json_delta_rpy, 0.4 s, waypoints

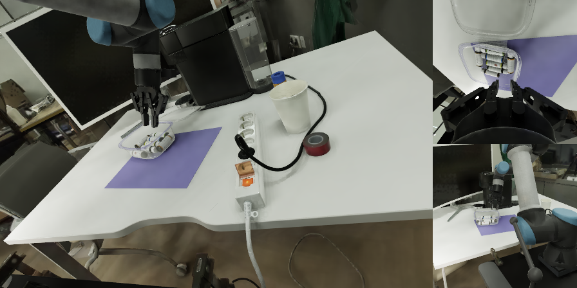R 619 51 109, -37 32 -87, -24 -94 -24, 29. Camera 40 -443 361, 76 42 -50, 24 -89 -39

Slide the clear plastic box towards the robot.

{"arm": {"position": {"x": -17.9, "y": 57.1, "z": -12.9}, "rotation": {"roll": -10.2, "pitch": 6.8, "yaw": -4.1}}}
